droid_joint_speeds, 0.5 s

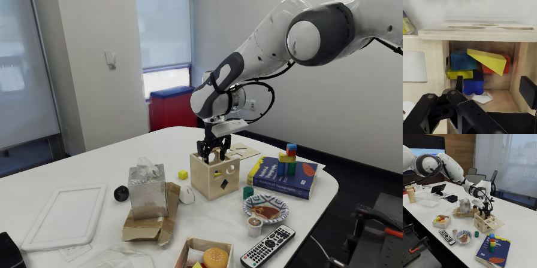R joints -10 65 -10 -68 11 133 -5, 717 -213 120, 0 -1 -100, 31 95 -1, 70. Camera 154 534 599, 60 -71 -36, -77 -64 -2

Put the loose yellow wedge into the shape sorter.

[0.04, -0.32, -0.05, -0.16, 0.00, -0.17, -0.01, 0.00]
